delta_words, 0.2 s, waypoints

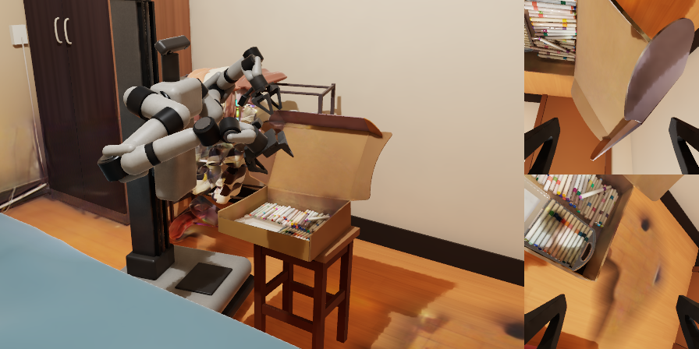R 46 513 1512, 58 71 40, 80 -60 -10, 89. L 47 471 1998, 53 82 -21, 37 1 93, 89. Camera 829, 0 34 94, 100 0 0

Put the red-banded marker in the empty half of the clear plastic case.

R right 29 down 10 away 15 tipaway 8 cw 6 tipleft 4
